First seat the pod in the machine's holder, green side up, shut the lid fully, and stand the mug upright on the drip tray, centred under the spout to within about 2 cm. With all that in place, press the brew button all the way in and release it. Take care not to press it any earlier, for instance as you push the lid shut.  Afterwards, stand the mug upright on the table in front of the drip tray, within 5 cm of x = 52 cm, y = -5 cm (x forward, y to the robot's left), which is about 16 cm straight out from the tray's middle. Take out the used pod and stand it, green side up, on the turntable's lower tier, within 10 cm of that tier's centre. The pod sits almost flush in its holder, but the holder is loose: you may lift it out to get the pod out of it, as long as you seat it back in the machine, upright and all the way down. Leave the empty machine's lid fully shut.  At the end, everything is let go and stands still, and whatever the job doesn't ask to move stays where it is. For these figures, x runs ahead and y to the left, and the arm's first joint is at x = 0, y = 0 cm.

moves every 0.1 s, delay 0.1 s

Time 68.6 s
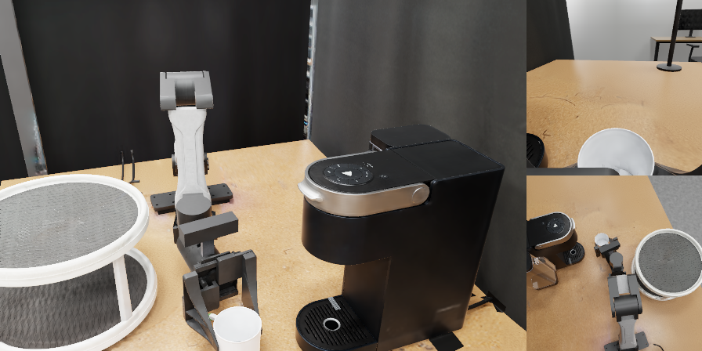C527 R492637383547508412412501453068

R499499499
hold
hold
hold
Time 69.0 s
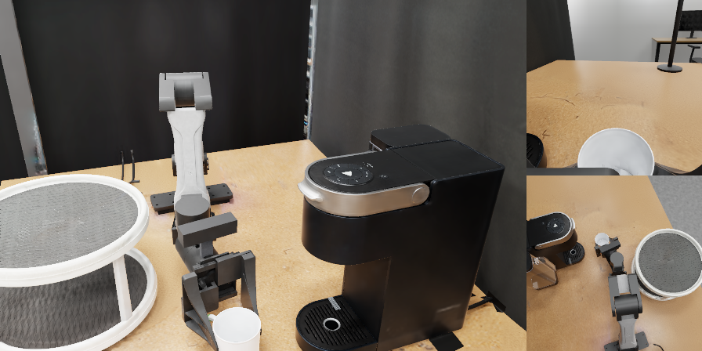C527 R492637382547507412412501453068

R499499499499500500514
R499499499499500500507
R500499499499500500505
hold
hold
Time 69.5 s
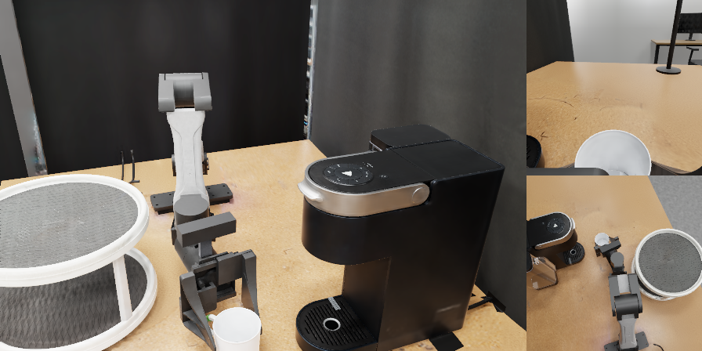C527 R491637382547506412412500453074

R501502501
R498499507
R495496513
R492492518
R490485521
R490465515502502492500
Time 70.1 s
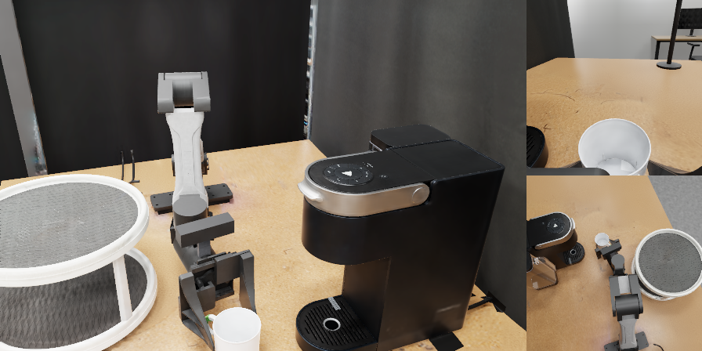C527 R490639385547509412412501453074

R491453511505503485500
R495452508509505479500
R499459509513506475500
R504471509516506474500
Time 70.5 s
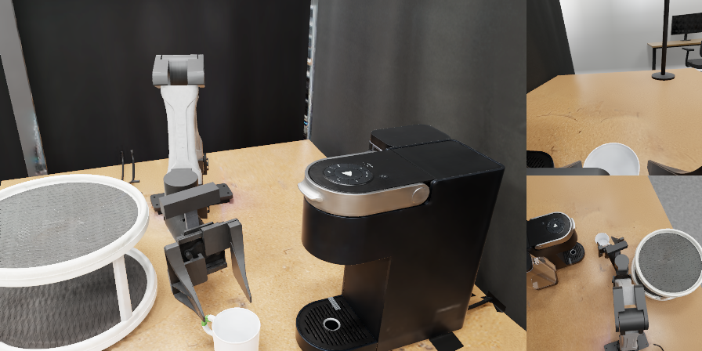C527 R487624387545503411411511455074

R507478509518506473500
R509478507517507472500
R511474506516508472500
R515471506514508471500
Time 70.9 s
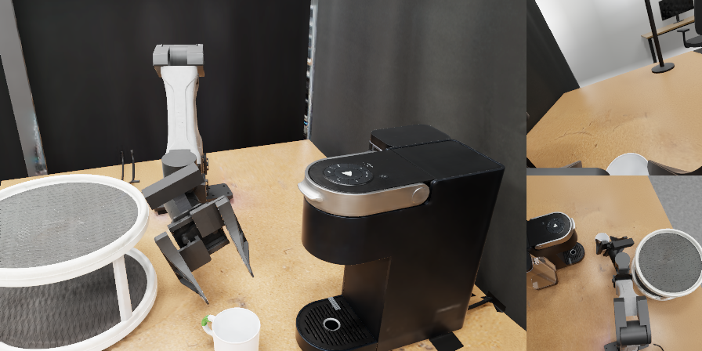C527 R488616388541505409415538463074

R517470506513508471500
R516470506512508471500
R514471506512509471500
R513470506512509471500
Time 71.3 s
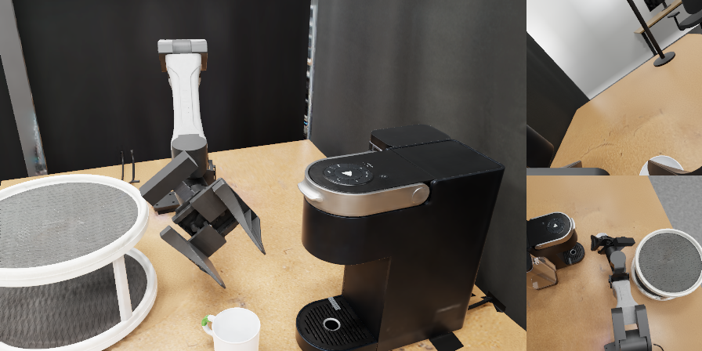C527 R494607390536505407428564475074

R512469506511509471500
R511467506510509470500
R510467507510509470500
R509468507509509471500
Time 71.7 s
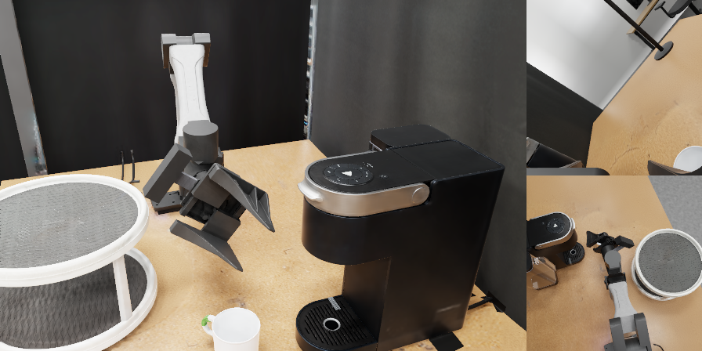C527 R498599391531505405446583486074

R508468506509508473500
R507469506508508474500
R506470506507508475500
R506471507507508475500
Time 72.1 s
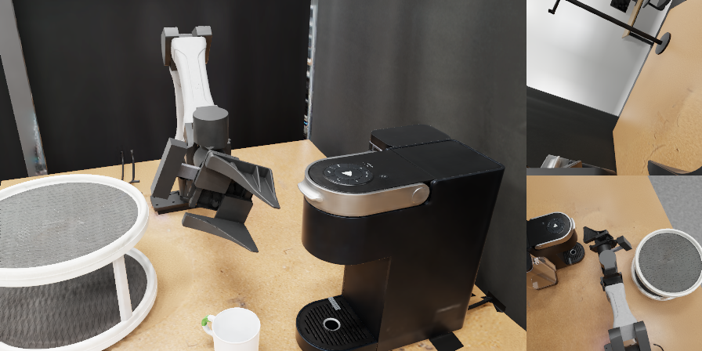C527 R501592392527505404464593494074

R506471507507507475500
R505470506506507475500
R505469506506507475500
R507468507506508474500
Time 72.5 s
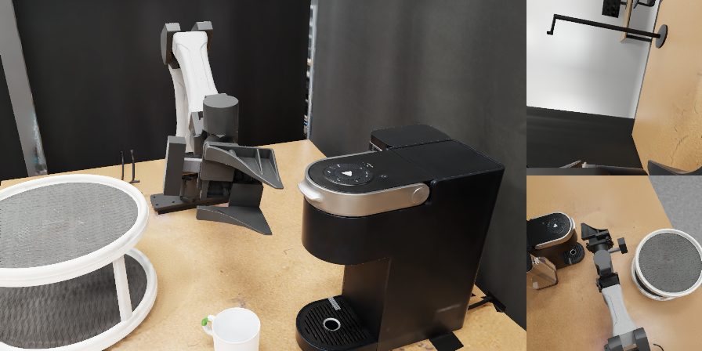C527 R504585393522505403485599501074

R509467508506508472500
R506475507504507479500
R500484505503505486500
R495492504502505493500
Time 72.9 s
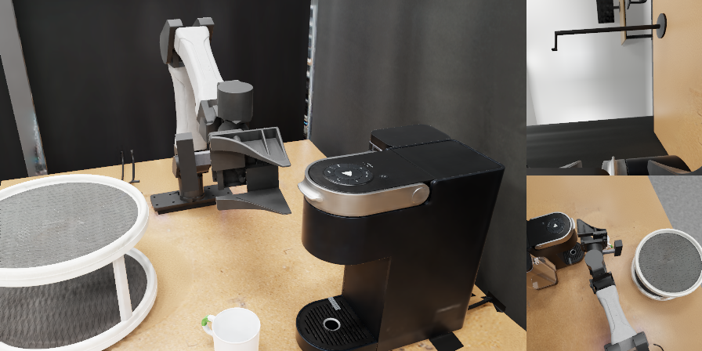C527 R508578394519504402506600506074

R495494504502504496500
R496493504501503497500
R497493505501502497500
R498492505
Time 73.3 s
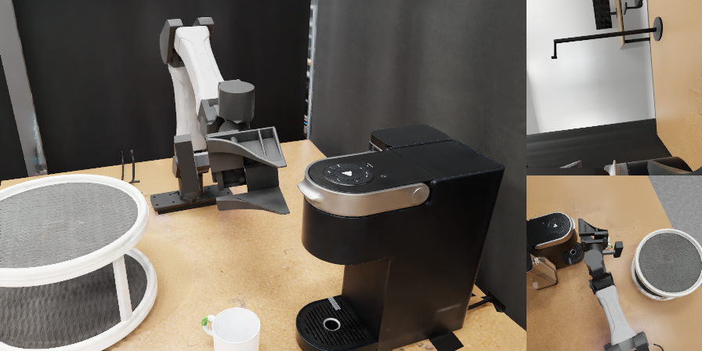C527 R507578393516506401510599507074

R500494504
R501498502
hold
R501502499
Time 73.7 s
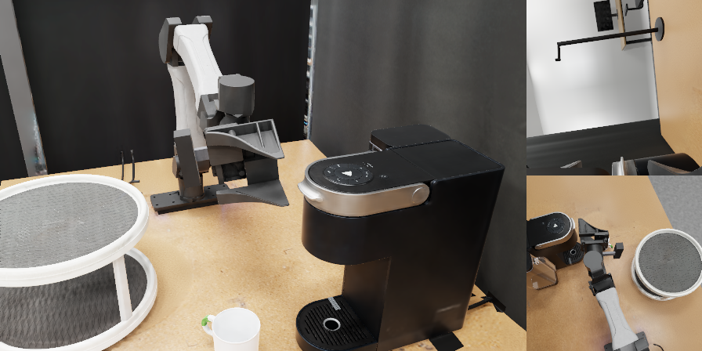C527 R507575395515505401512599507074

hold
hold
hold
R508499493500499501493
R515497487499499502493
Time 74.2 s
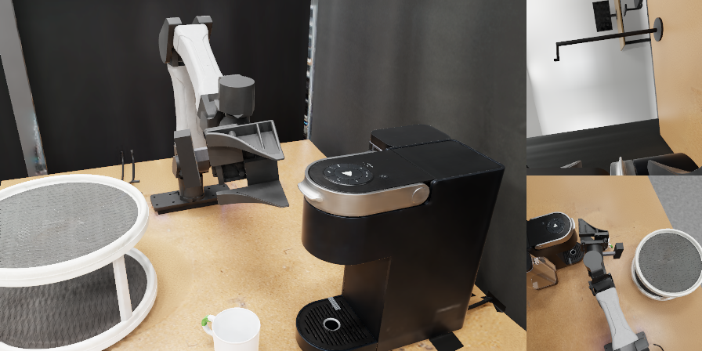C527 R507575395515505401512599507068

R519495484499500505487
R518499485499500508488
R513497489498501514493
R510489492496501517500
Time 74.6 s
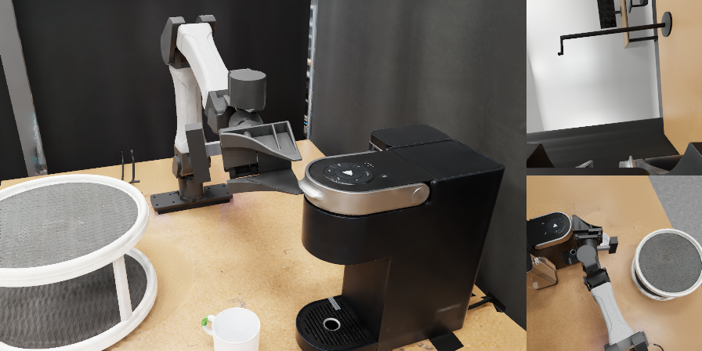C527 R512571391515503401508600505054

R513480497493500522500
R515473500491499524500
R519472503490498526500
R521473505490498527500
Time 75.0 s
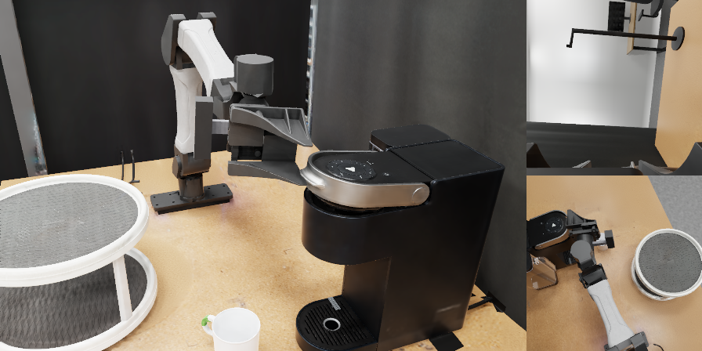C527 R514565390513500401489599499053

R524476506491498528500
R527478507491498529500
R529482508492497529500
R529488507492498530500
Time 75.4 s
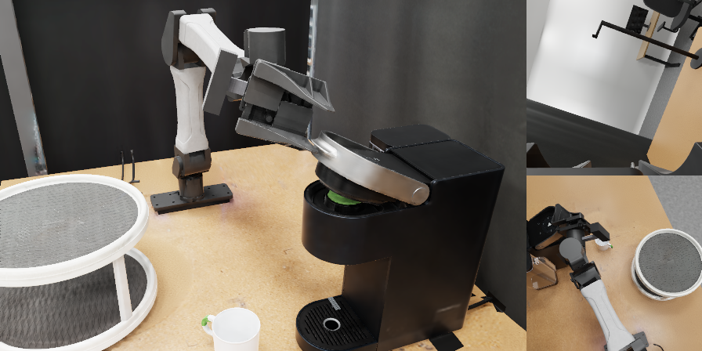C527 R519554392514492401466593487053

R528495505493499531500
R528499504494499532500
R529500504494500532500
R530501505494500532500
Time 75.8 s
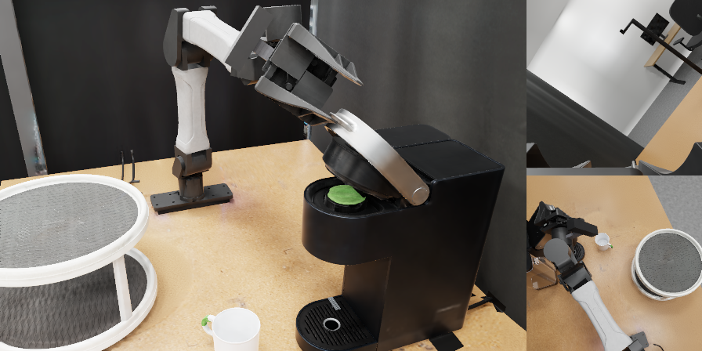C527 R527546395518485403444580478053

R531503505493500532500
R530505505493500532500
R531507505493500532500
R532509505493501532500
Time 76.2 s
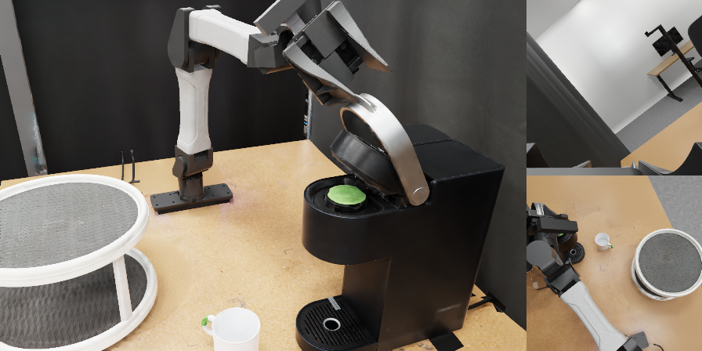C527 R535541398522481404425560471053

R532511505493501532500
R532512505493501532500
R532515505493501533500
R532517505493501533500
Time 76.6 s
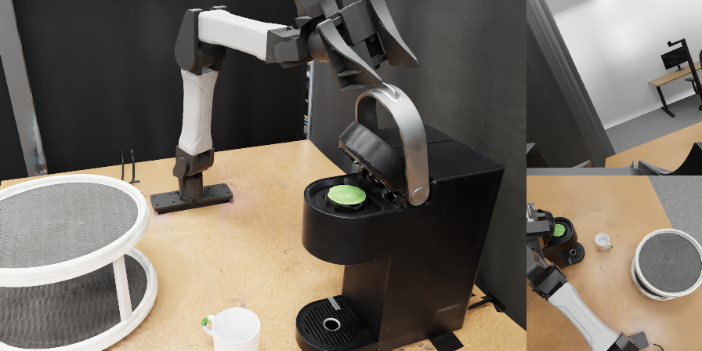C527 R546539402529478407412532465053

R532518505492502533500
R531519505492502533500
R531520505492502532500
R530520504492502532500
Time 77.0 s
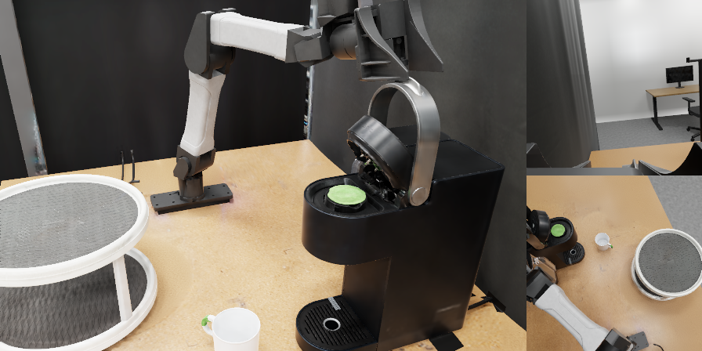C527 R554540406534478409407507464053

R522512506494502526500
R515504508496502520500
R504495513497502513500
R497488517498502508500
